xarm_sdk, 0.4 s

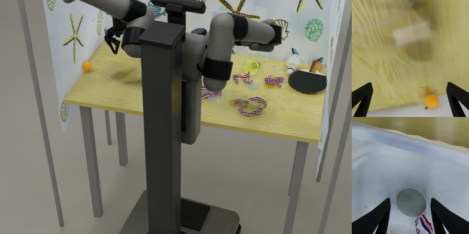R 304 83 29, 0 -1 -100, 0 100 -1, 49. L 319 353 134, 0 0 -100, -98 18 0, 89. Base. Camera -1504 -575 1332, 74 28 -61, 35 -94 0
right.set_servo_cartesian([303.9, 82.7, 28.8, -179.3, 0.2, 179.9])
right.set_gripper_position(459)
left.set_servo_cartesian([319.2, 353.3, 133.6, -179.9, -0.1, -100.4])
left.set_gripper_position(841)
base.move(0.0, 0.0, 0.0)

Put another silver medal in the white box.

right.set_servo_cartesian([303.7, 85.3, 30.4, -179.8, 0.3, 179.9])
right.set_gripper_position(466)
left.set_servo_cartesian([319.2, 353.3, 133.6, -180.0, 0.0, -100.4])
base.move(-0.1, 0.1, 0.0)
